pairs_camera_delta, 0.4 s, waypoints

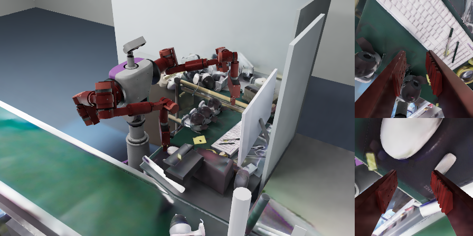R -73 162 1817, -1 83 56, 14 55 -82, 43. L 336 -98 1943, 5 82 57, 4 56 -82, 24. Camera 1229, 0 -83 -56

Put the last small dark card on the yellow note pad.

R: position x=+0 y=-2 z=+3 rotation rx=+0.1 ry=-2.3 rz=-1.6 grip=-1 | L: position x=-1 y=+2 z=+0 rotation rx=-0.1 ry=-0.1 rz=+0.2 grip=+1
